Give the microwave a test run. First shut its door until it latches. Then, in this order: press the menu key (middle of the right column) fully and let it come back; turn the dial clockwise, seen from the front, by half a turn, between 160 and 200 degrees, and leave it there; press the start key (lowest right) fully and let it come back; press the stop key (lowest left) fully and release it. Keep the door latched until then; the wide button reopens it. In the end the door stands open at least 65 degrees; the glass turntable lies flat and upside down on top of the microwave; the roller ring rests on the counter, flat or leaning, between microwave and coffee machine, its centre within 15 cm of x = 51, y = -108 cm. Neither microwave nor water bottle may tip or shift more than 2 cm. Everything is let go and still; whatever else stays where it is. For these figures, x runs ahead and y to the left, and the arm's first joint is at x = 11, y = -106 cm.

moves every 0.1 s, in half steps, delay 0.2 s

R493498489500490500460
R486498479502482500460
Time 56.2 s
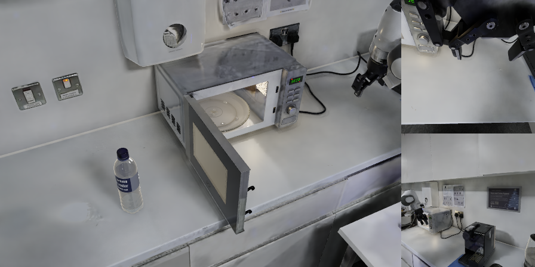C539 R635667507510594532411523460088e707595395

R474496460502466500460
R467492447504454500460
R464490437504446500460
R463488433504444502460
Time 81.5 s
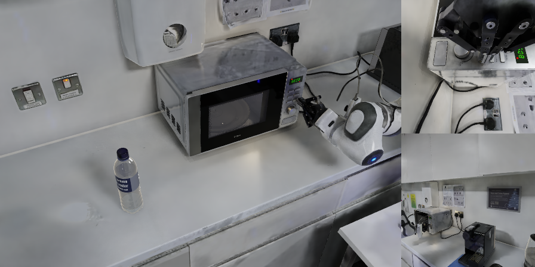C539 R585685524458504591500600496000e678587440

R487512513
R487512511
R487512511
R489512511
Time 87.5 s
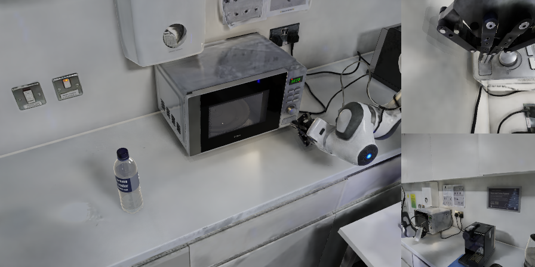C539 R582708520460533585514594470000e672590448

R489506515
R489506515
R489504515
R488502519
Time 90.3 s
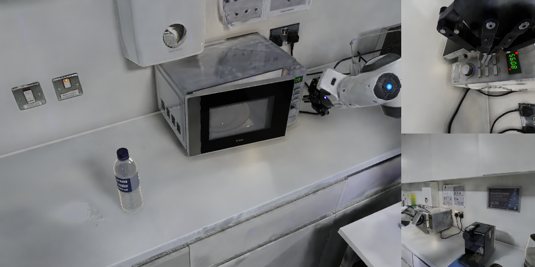C539 R586673512467562571526579444000e699586421

R505424493470500485500
R497428494468502481500
R494432497466502479500
R480438496464502479500
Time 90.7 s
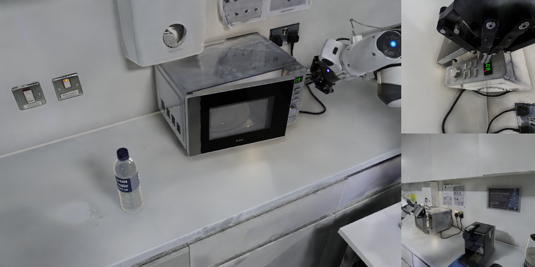C539 R586658515469571563530570435000e706586422

R466446497460500478500
R439472492462500480500
R422494487466500481500
R430514481474500484500
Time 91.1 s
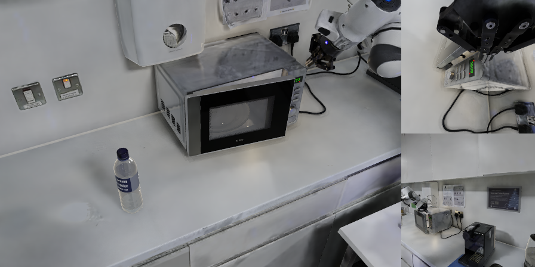C539 R585646518474580554533560427000e705586427

R433528476479500486500
R443530471481500488500
R451528467483500490500
R458524464483500490500
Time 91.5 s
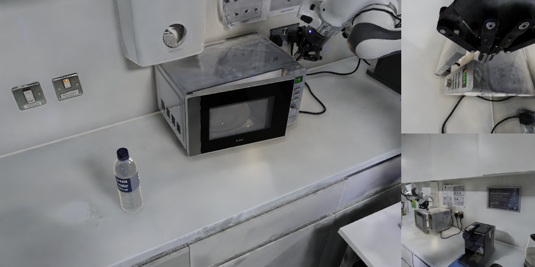C539 R574645520477586546536552422000e695585435

R470522463485500491500
R476520462485500491500
R480520460487500491500
R482520460487500491500
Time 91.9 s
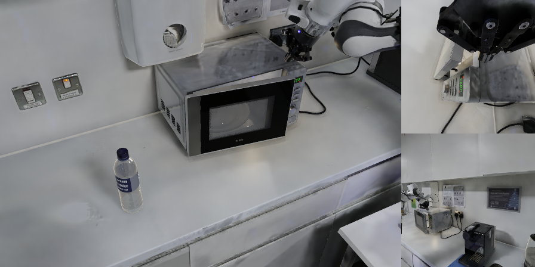C539 R568646521478587544537549421000e689585438

R482520458487500491500
R480520458485500491500
R484520457487500491500
R488518457487500491500
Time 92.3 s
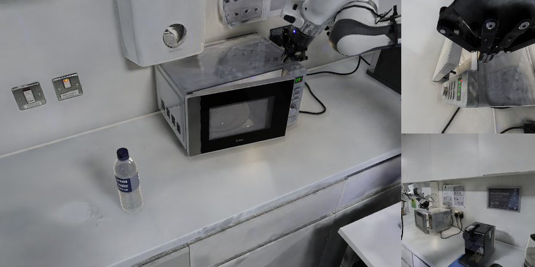C539 R565646521479588543537548421000e686586439

R494518456487500493500
R498518456489500493500
R502516456489500493500
R502516456489500493500
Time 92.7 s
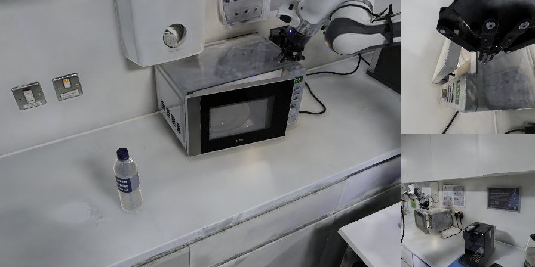C539 R564646521479588542537547420000e684586440

R502514460491500495500
R501510474494500497500
R505506487
R506502497
